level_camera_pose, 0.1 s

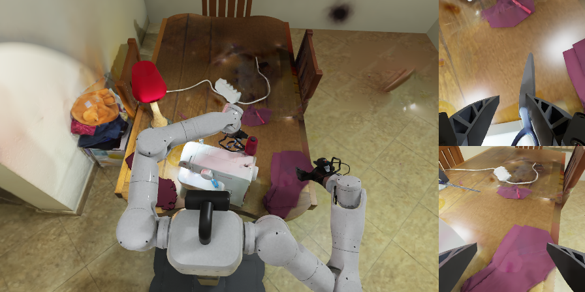R 413 1005 519, -27 61 74, 94 2 34, 89. L 102 1043 700, 16 94 30, 90 -1 -44, 45. Camera 1272, 2 85 53, 100 -3 0
R603751380473561574594502534089 L526761425516594530590499456045

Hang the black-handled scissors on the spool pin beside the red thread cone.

L522751424516593533590500456046
